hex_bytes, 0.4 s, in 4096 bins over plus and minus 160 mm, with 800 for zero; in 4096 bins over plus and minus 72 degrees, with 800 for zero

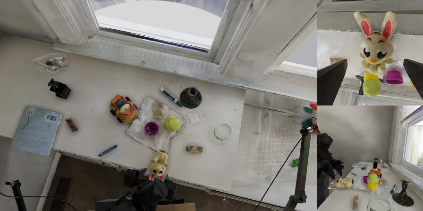R -18 1007 42, 28 79 55, -95 14 29, 80. Camera 1072, -1 96 29, 100 1 0

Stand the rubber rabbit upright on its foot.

8667F7A0082F80F86B173
